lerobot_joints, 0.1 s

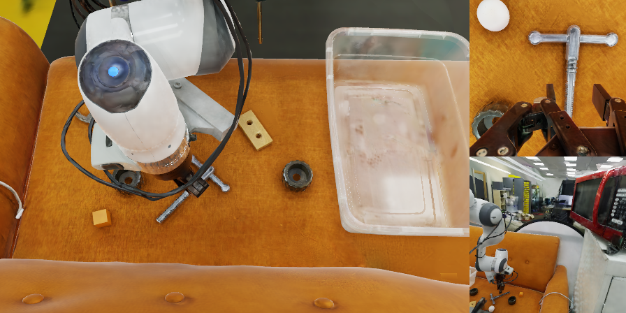R joints -11 74 7 -100 -21 166 53, 505 8 64, -11 5 -99, 67 75 -4, 44. Camera 769 104 675, -45 0 -89, 0 100 0
{"j1.pos": -10.7, "j2.pos": 74.4, "j3.pos": 7.5, "j4.pos": -99.6, "j5.pos": -21.4, "j6.pos": 166.3, "j7.pos": 53.3, "grip.pos": 51}

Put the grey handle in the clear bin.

{"j1.pos": -10.5, "j2.pos": 74.5, "j3.pos": 7.5, "j4.pos": -98.5, "j5.pos": -21.0, "j6.pos": 165.0, "j7.pos": 53.6, "grip.pos": 51}
